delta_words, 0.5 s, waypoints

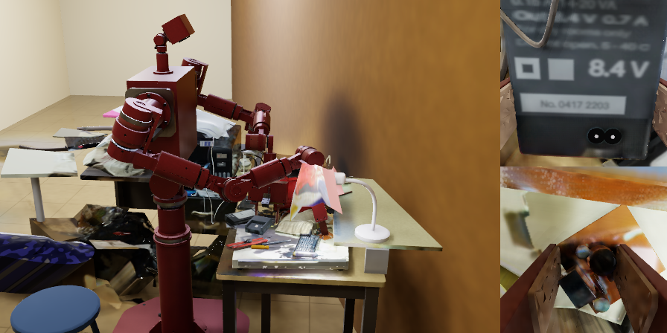R 253 829 1643, 27 96 0, 0 0 -100, 32. L 62 859 1789, -4 98 -20, -97 0 23, 69. Camera 890, 0 34 94, 100 0 0

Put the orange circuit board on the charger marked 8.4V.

R right 3 up 9 near 1 tipaway 0 close 32 L right 2 up 13 tipaway 10 tipright 2 close 41
